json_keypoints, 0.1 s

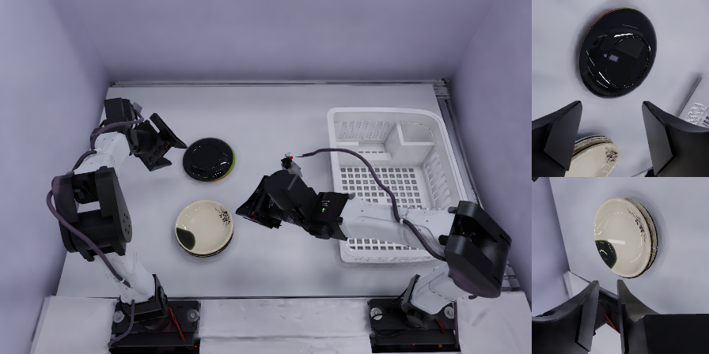R 210 93 162, 51 61 -61, -9 -67 -74, 21. L 412 292 109, 52 -34 -78, 41 -70 58, 62. Camera -161 48 968, 50 -1 -87, -1 -100 0
{"right": {"points": [149.6, 19.9, 235.9, 212.1, 106.8, 177.7, 208.3, 79.1, 147.2]}, "left": {"points": [349.2, 332.7, 203.0, 429.2, 263.5, 133.1, 395.3, 320.8, 85.5]}}

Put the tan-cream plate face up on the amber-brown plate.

{"right": {"points": [149.1, 18.9, 233.1, 211.3, 105.8, 174.7, 207.5, 77.9, 144.0]}, "left": {"points": [349.2, 332.7, 203.1, 429.2, 263.2, 133.3, 395.1, 321.0, 85.4]}}
